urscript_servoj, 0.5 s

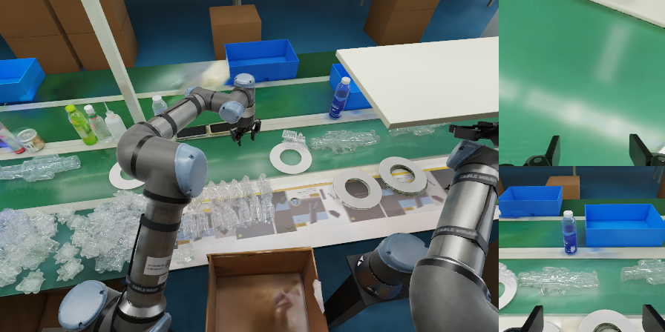R joints -136 -51 -130 -42 128 -30, 260 -660 429, 84 0 -54, 0 -100 1, 88. L joints -119 -137 -58 -75 90 -49, 627 -71 93, 0 0 -100, 34 -94 0, 66. Camera -221 47 960, 63 -10 -77, -16 -99 0
servoj([-2.3824, -0.8817, -2.2716, -0.7384, 2.2261, -0.5264]) # right
rq_move(0) # right
servoj([-2.0787, -2.3988, -1.0111, -1.3009, 1.5690, -0.8630]) # left
rq_move(63) # left

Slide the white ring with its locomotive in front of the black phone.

servoj([-2.2711, -2.5307, -0.8158, -1.3641, 1.5686, -1.0562]) # left
rq_move(62) # left
